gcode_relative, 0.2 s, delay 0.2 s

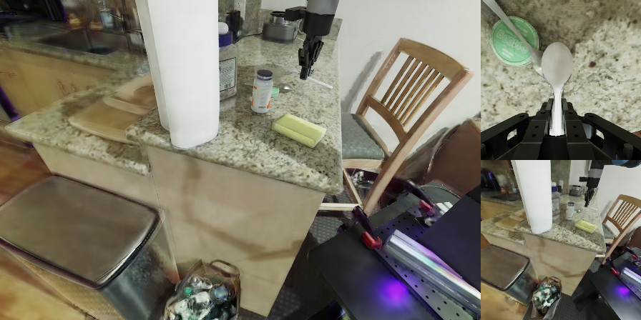R 544 97 73, 0 0 -100, 43 -90 0, 10. Camera 32 621 323, 64 -40 -66, -48 -88 6

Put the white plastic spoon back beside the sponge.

G91 G1 X-3.6 Y2.1 Z1.2 A0.0 B0.0 C-0.3 S0.0
